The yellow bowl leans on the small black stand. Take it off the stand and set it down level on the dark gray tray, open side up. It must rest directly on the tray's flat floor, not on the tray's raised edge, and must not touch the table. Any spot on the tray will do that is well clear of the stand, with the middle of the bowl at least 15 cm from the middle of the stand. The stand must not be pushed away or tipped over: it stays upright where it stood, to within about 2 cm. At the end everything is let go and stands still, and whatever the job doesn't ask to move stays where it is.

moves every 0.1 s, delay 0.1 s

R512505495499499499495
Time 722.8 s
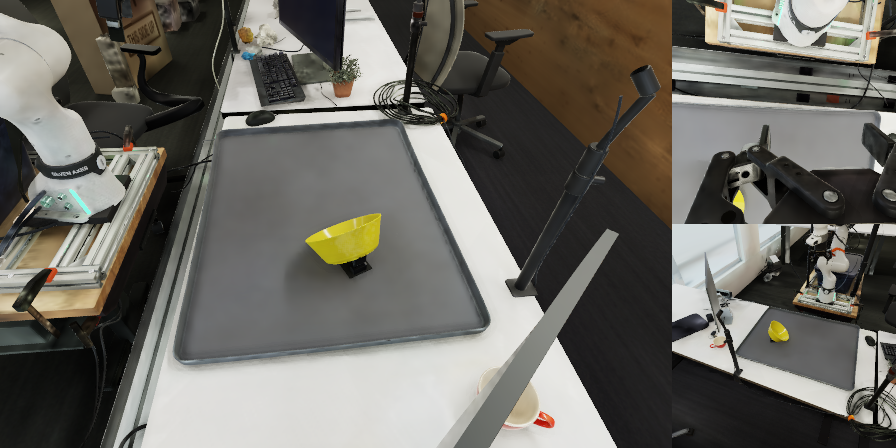C545 R405555421476597506480489597087e304501424

R525511490499499499495
R537516485498498498492
R543520481497497498500
R546521479497496498500
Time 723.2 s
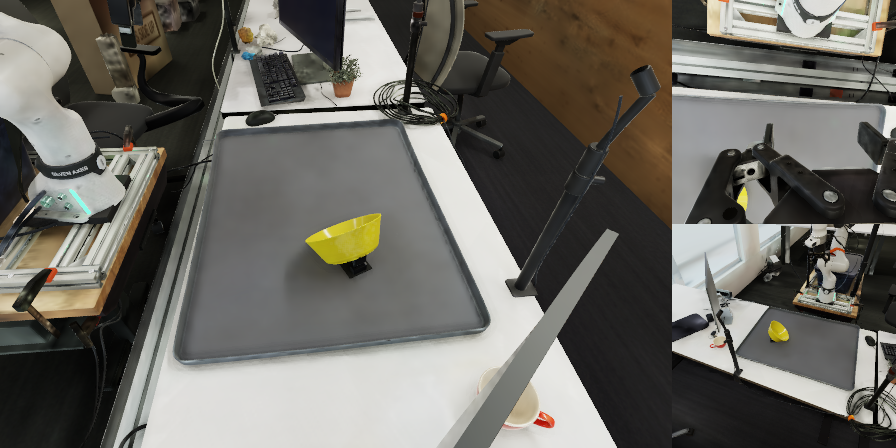C545 R411558420478597506480490597079e307499424

R536514483497496498500
R537512483497495498496
R539510482497495497500
R544512479496495496500
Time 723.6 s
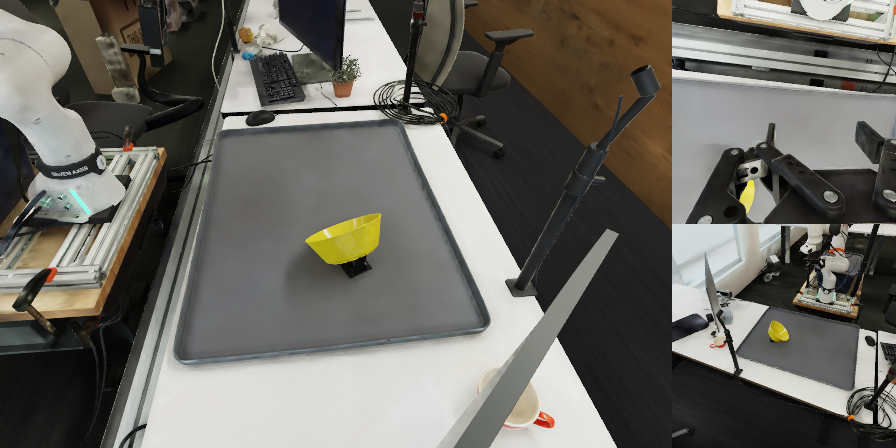C545 R421564416480598503477493597075e316496424

R536509482497496497500
R537510482497495498495
R540511481496495497495
R545513479496494496500
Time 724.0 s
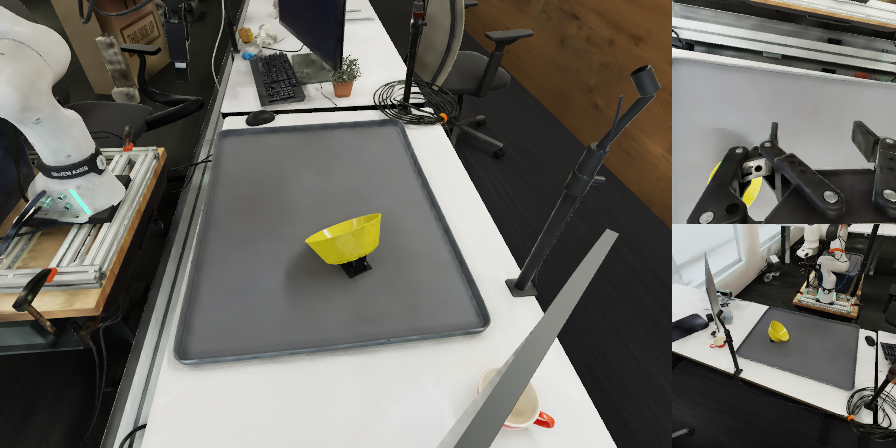C545 R431569412483599499474496597070e323493424

R537510482496495497500
R538511482496495497495
R541512481496495497495
R545513479496494496500
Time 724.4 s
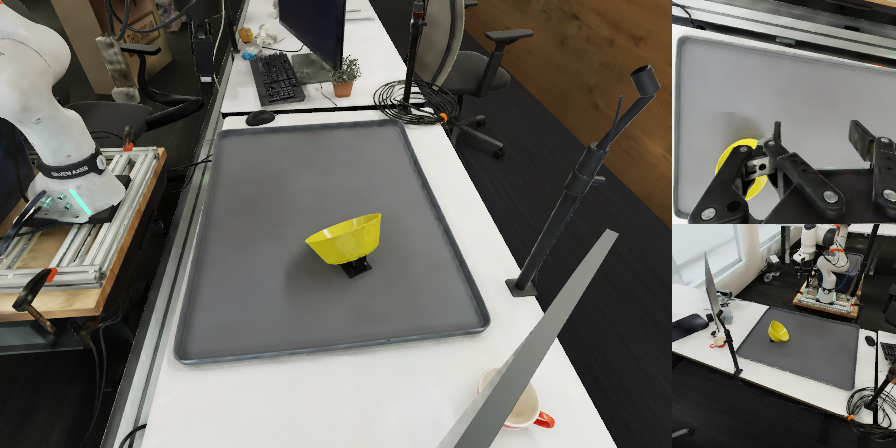C545 R442574408487599496471501596065e331492424

R537510482496495497500
R538512481496495497500
R540513480496495496500
R545515479495494496500
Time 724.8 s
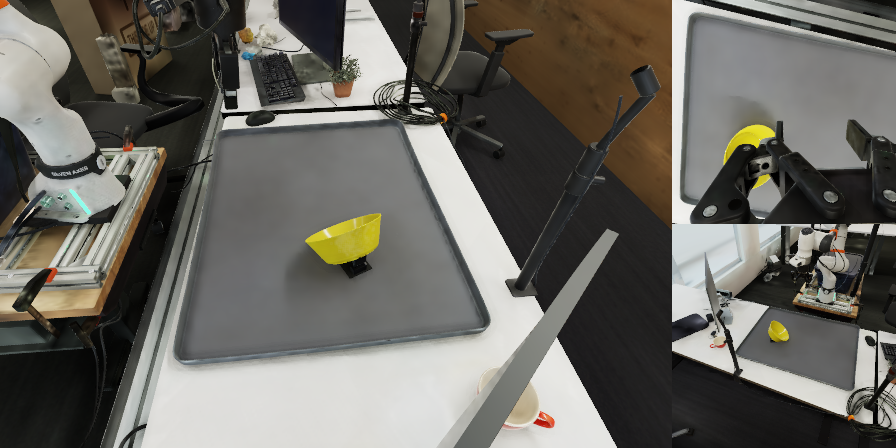C545 R452579404491599492468505594063e340491425

R537511481496495497500
R538513481495495497491
R541513480495495496491
R545515479495494496494
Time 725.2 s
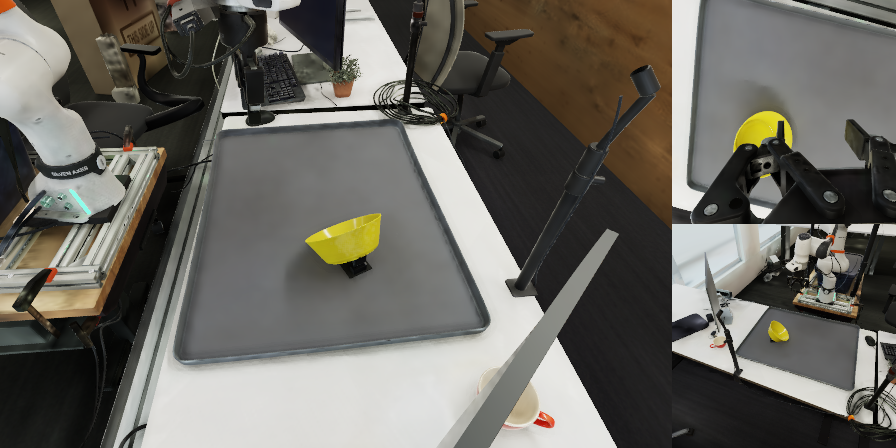C545 R462584400495599489465509593057e348491425

R536512482496495497500
R538514481495495497496
R540515479495495496500
R544517478495494496500
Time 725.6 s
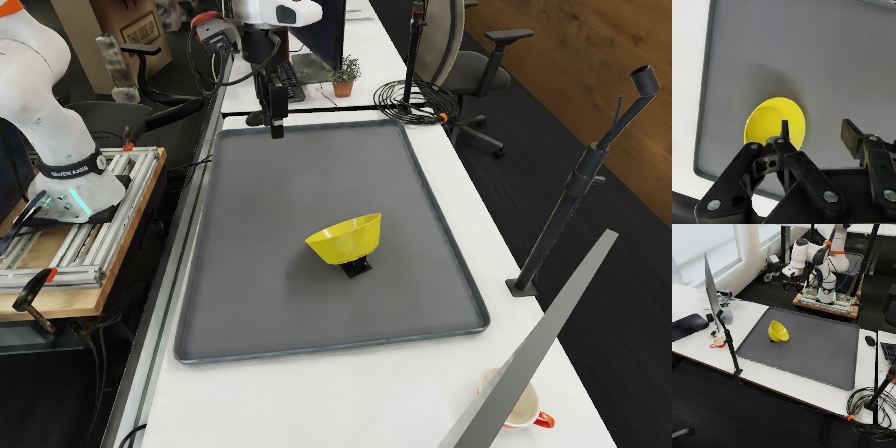C545 R471589396499599485462513591052e357492425

R536513480496495497500
R538515479495495497500
R540516479495495497500
R544519477495495496500
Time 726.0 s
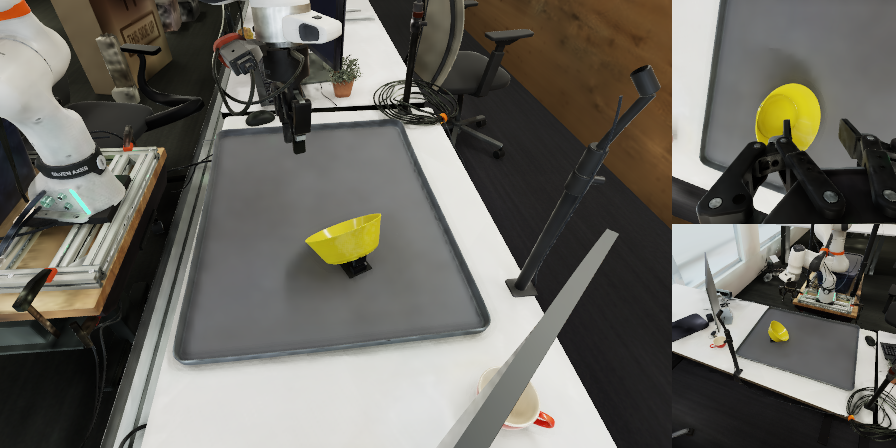C545 R481595392504598482459518589050e366494426

R536515479496495497500
R537518478496495497500
R538519477496495497500
R542521476496495496500
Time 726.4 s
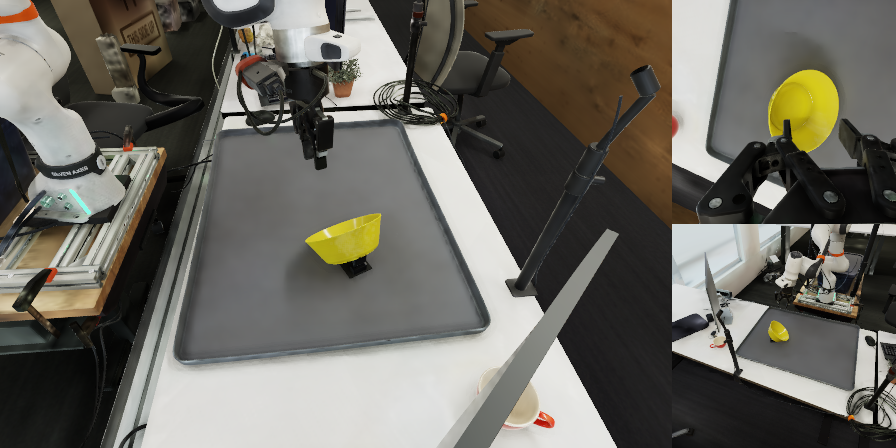C545 R490601388507597479456522587050e375497426

R535517480496496497500
R535521480497497497500
R534522481497497497500
R533521481498497497500
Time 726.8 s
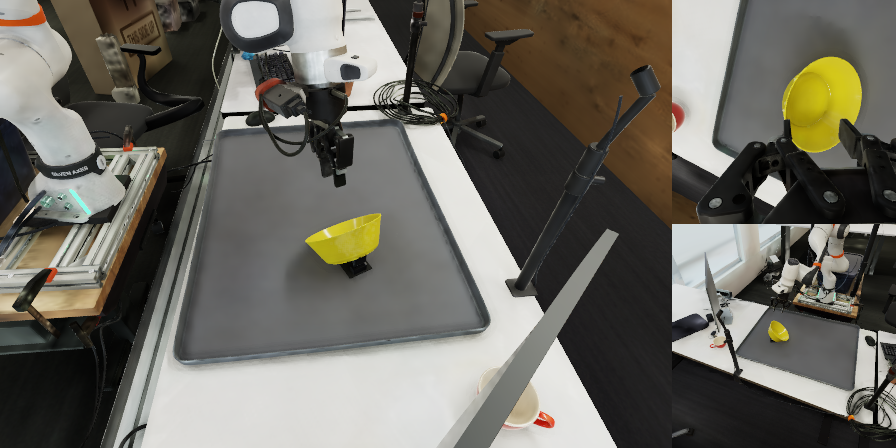C545 R499608384511596476455526585050e383501426

R531520482498497498500
R525514485499497498500
R521512488500498498500
R518510490
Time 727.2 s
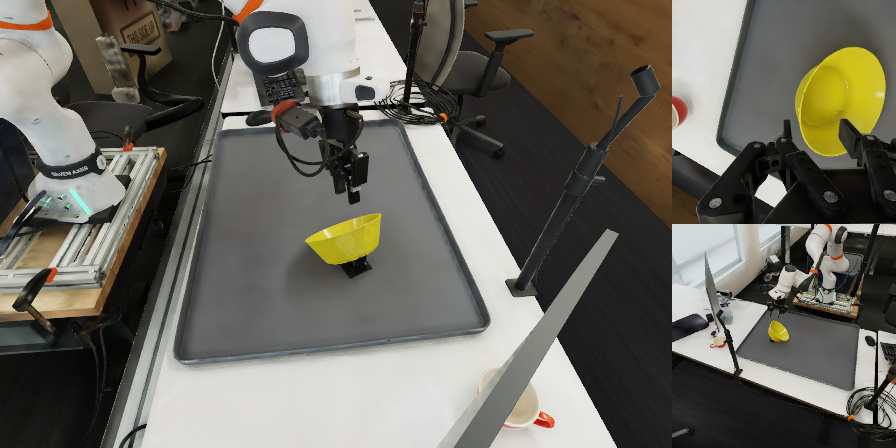C545 R505615380512596474453529584050e391505426

R515509492
R514507493
R513507493500498498500
R513506494
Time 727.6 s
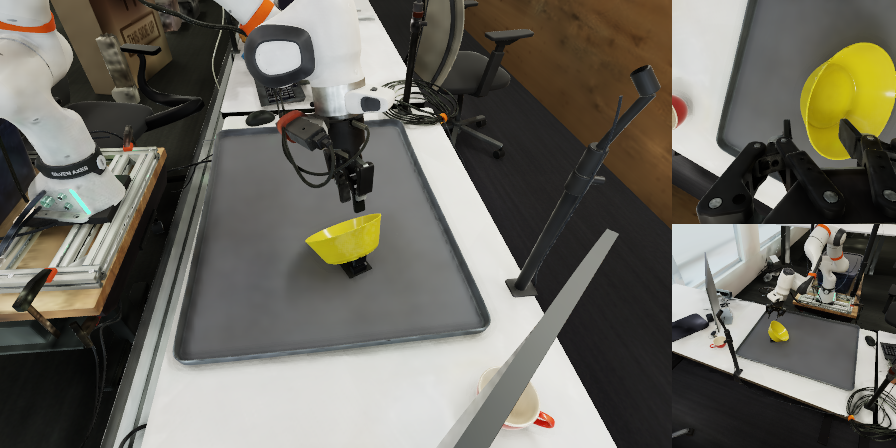C545 R507618378513595473453530583050e394507425

R512506494
R511506494
R510503494
R509500495
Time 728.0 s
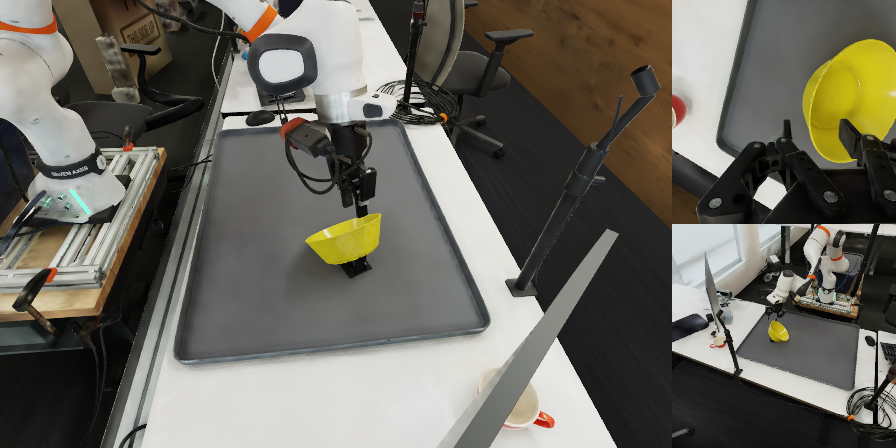C545 R508621378513595473453530583050e395509425

R509498496
R508497497
R508497497
R507498497
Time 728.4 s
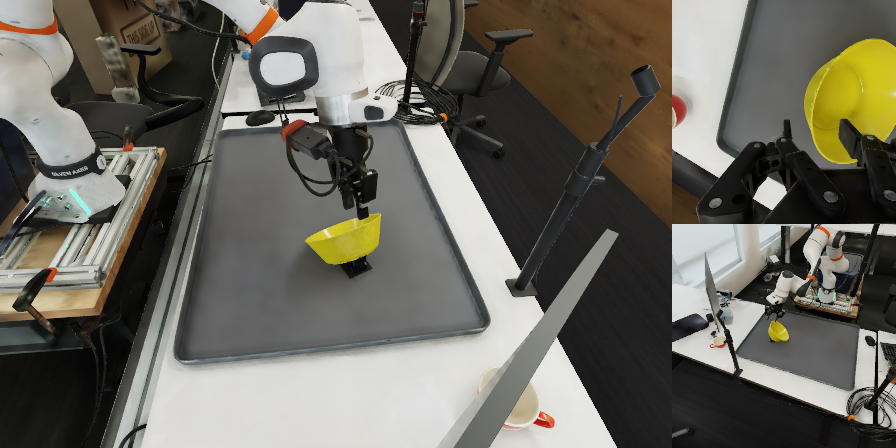C545 R509621377514595473453531583050e396509425

R507498497
R505499499
R503500500
hold
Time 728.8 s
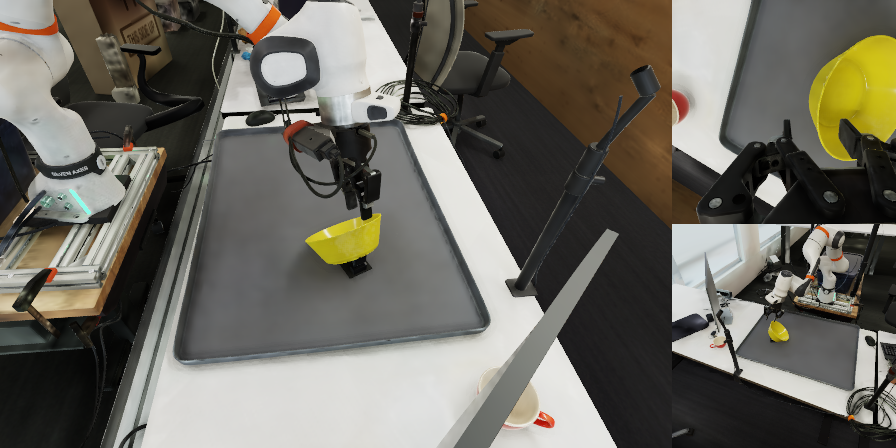C545 R510621376515595473453531583050e397510424

hold
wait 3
R499510501
R499520502
R500528500501499500500
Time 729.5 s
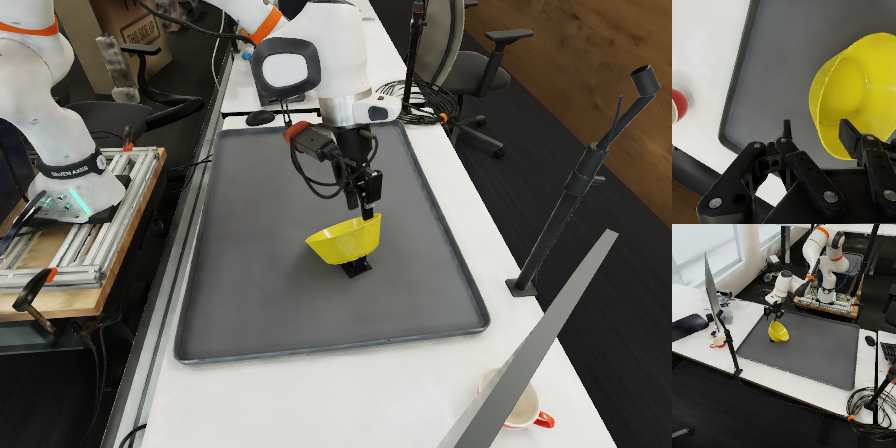C545 R511622377515595474452530583050e397510424

R501531499
R500528497
R500522496
R501516498
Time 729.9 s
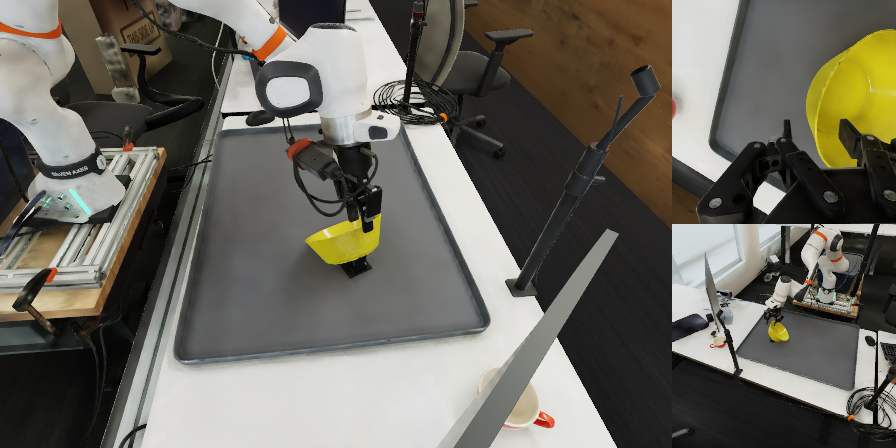C545 R511630376515595474452530582050e401513424

R502511498
R502509499
R503508498
R502508498
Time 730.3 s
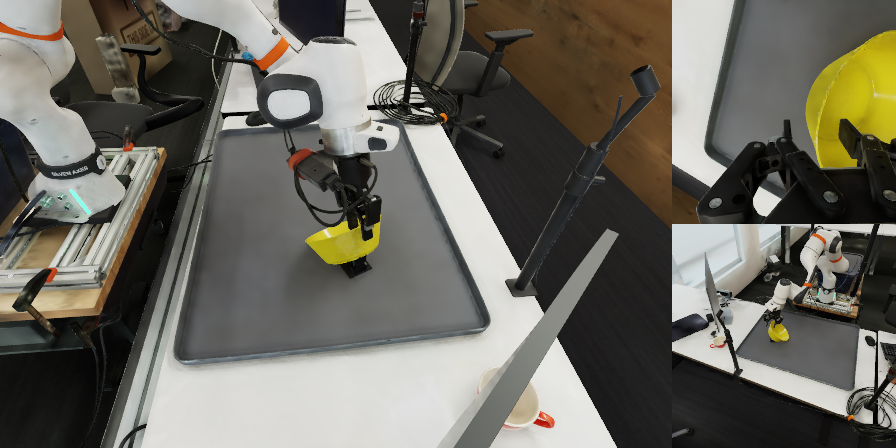C545 R511634375515596475452530583050e402515423

R502508498
R502507498
R502505499500500499460
R502502500500500499460
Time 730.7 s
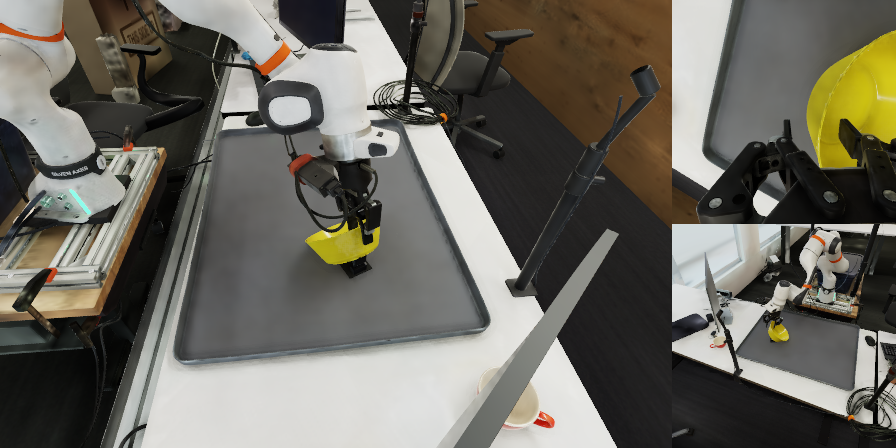C545 R512636375515596475452530583048e404517423

R501501500500500500460
R501500501500500500463
R500500501500500500474
R500500501500500500484
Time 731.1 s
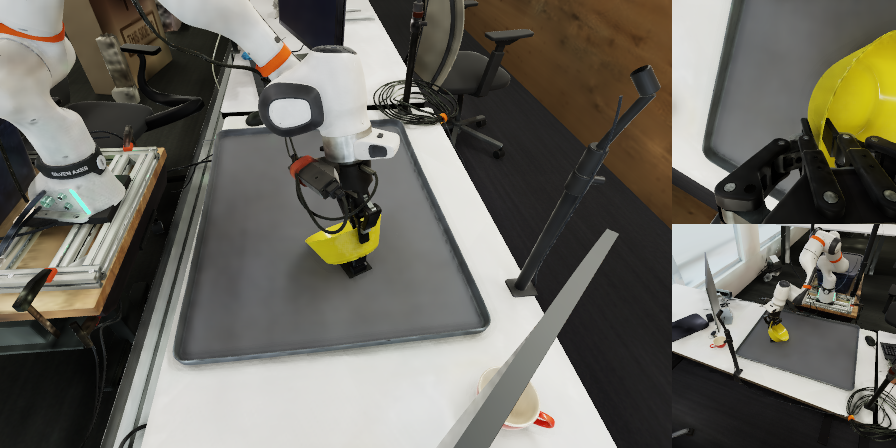C545 R512637375516595475452530583011e404517423

R500500500500500500494
hold
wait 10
R498490504502500501496
R496481508504500503496
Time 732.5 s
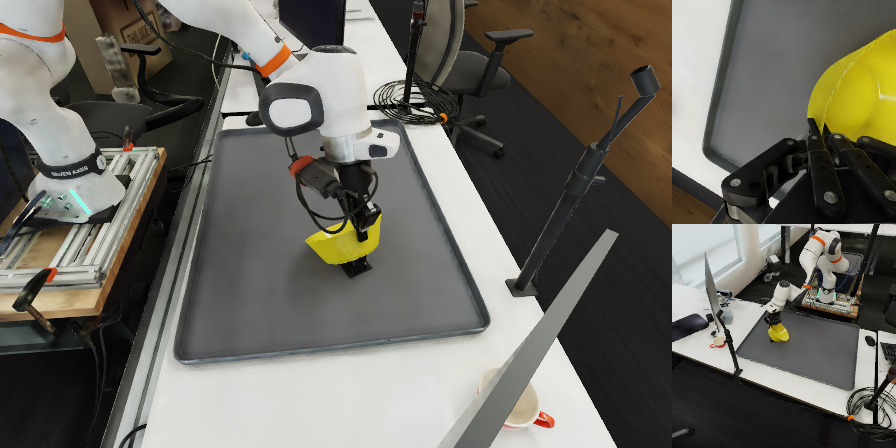C545 R512637375516595475452530583004e404517423

R488480522510500506496
R480481535515500510496
R479485534514499509496
R477493537516499511496
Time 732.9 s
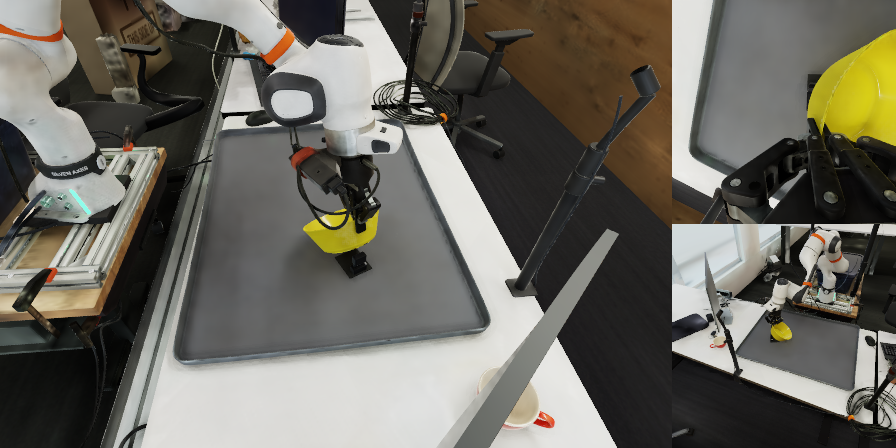C545 R511634380511598484451520585004e402516422

R475501539518499512496
R474509541521499514496
R475513540522499514496
R477519538522499514496
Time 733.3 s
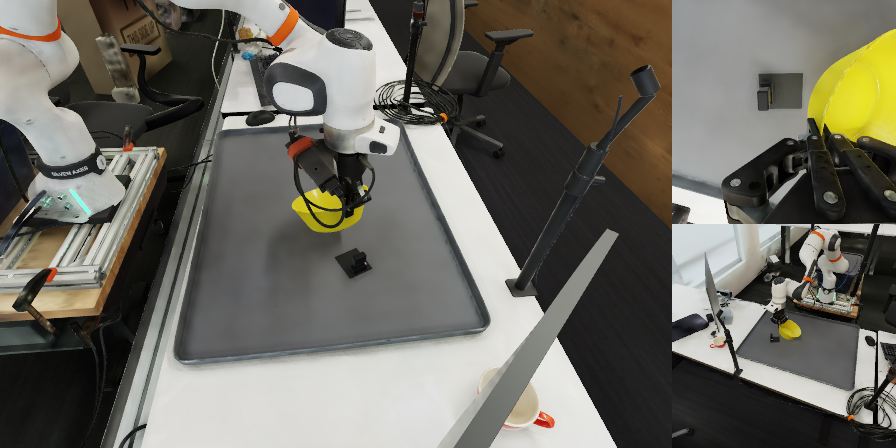C545 R504635392500600503450498587004e401515419

R480524537522500514496
R487519525515500511496
R489521521513499510496
R490520520511499509496
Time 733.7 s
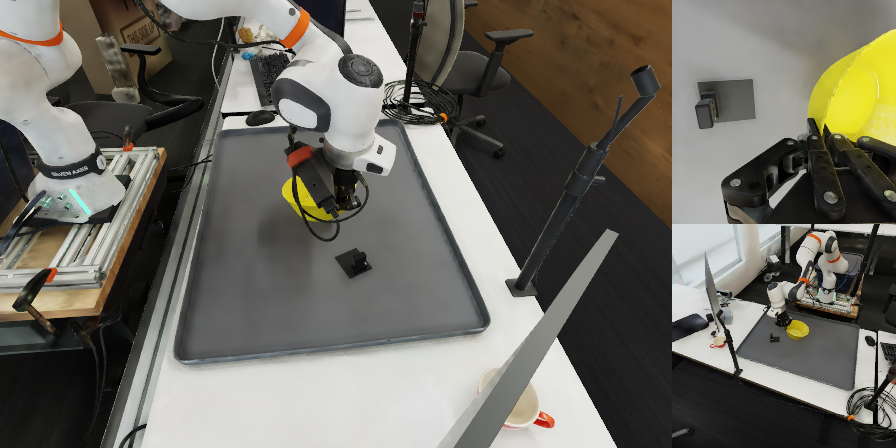C545 R498641402489597522451475584004e404519416

R490519520511499508496
R490517518510500508496
R492512513508500506496
R493510509505500505496
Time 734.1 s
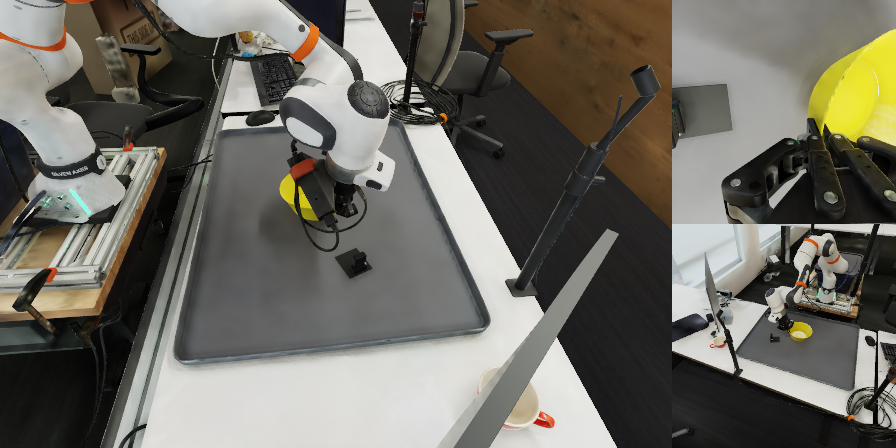C545 R496647408483593532453464580004e408523414

R494508507503500504496
R494507507502499503496
R494507507502499503496
R494507506502500503496
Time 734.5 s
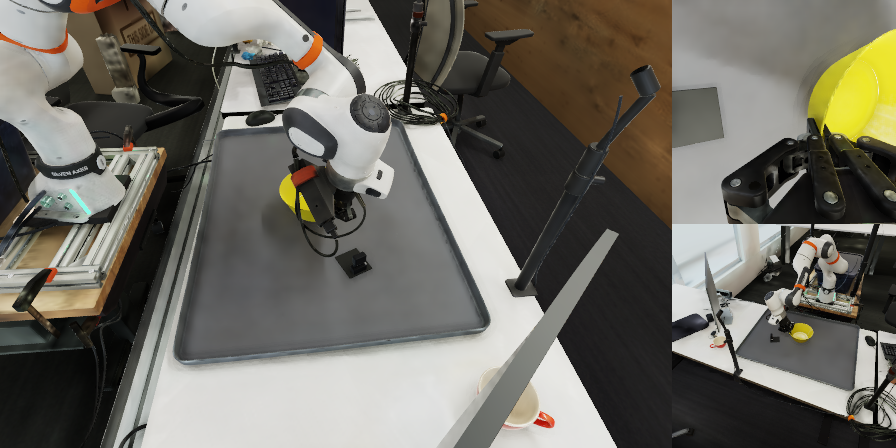C545 R496651410481592535454460579004e409526413

R494507505501500503496
R494507504
R495504503
R496502502
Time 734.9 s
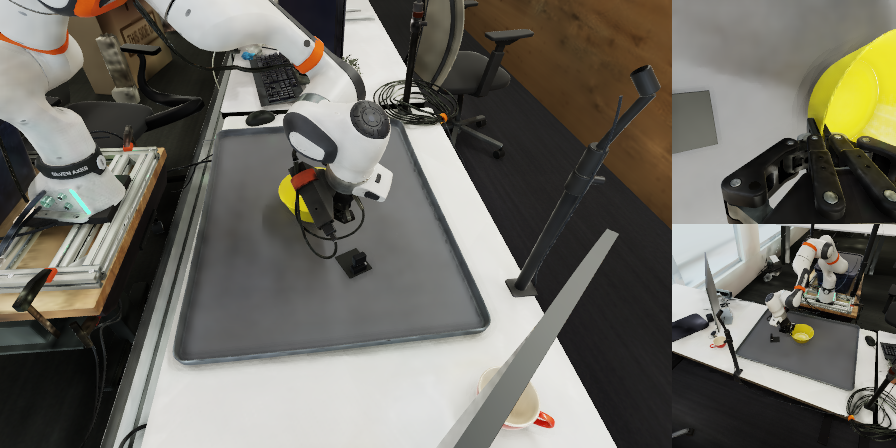C545 R495653411480591536454459579004e410527413

R497500501
R497500501
R497500501
R497500501
R497500501
R498499501
R498499500
hold
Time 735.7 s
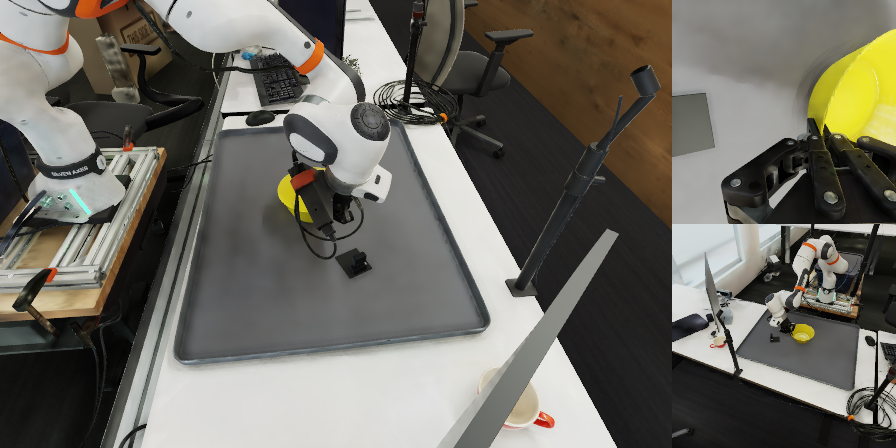C545 R494653411479591536454458578004e410527413

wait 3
R500503499
R500506499
R500508499
R500511499
R501512499
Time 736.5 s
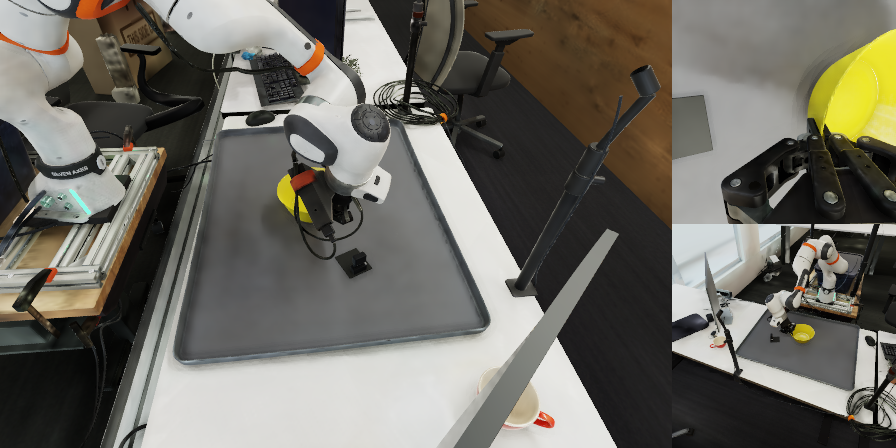C545 R493654412478591537454458578004e410527413

R502513499
R503513498
R504513498
R500500500500500500496
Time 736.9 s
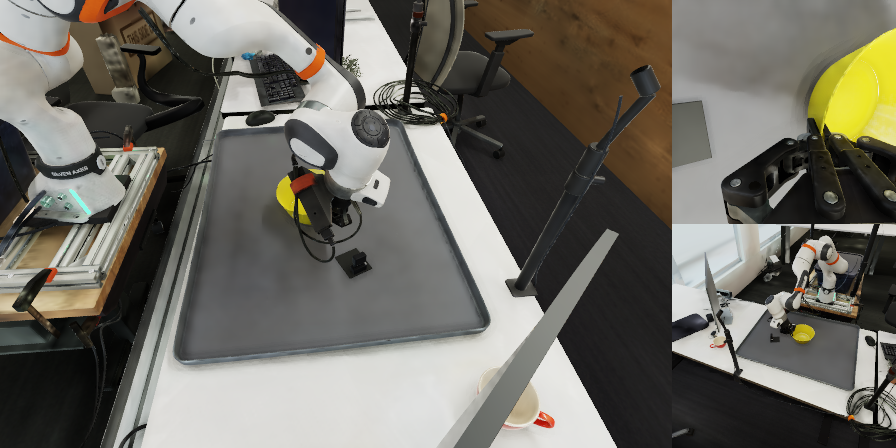C545 R493656412477590537455457578004e411528412

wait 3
R500500500500500500528
R500500500500500500528
R500500500500500500526
R500501500500500500516
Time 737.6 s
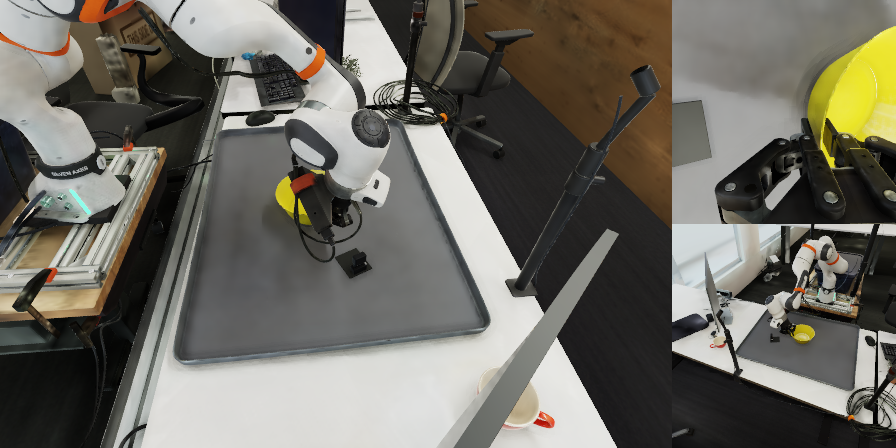C545 R493656412477590537455457578020e411528412

R500501500500500500506
hold
hold
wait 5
R502490496500500500517
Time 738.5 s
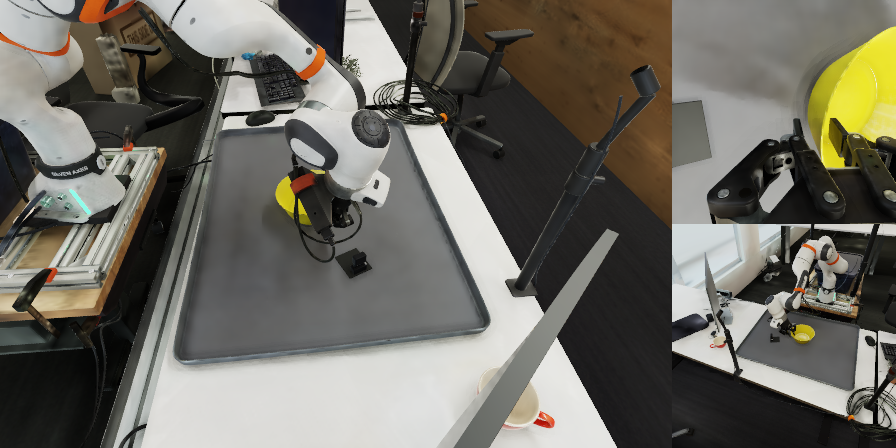C545 R493656412477590537455457578031e411528412

R504479492500500500517
R506458489500500500514
R507440485
R503435487
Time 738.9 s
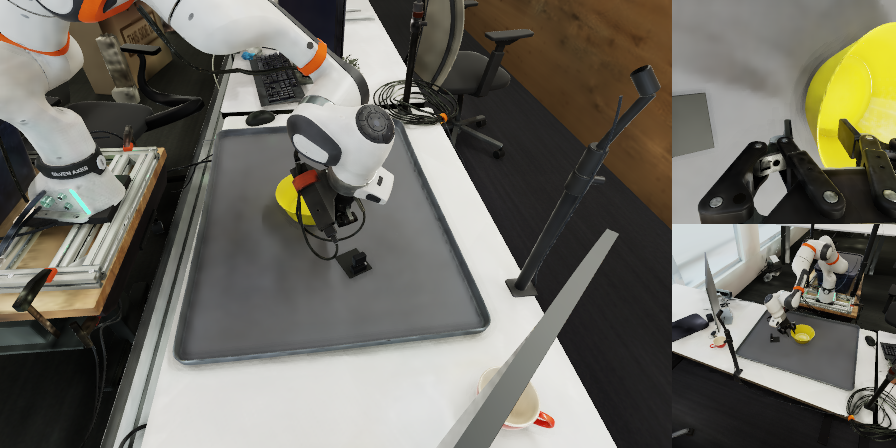C545 R495651411477590538455456577048e410527412

R499437491
R496457494
R494477496
R493492497
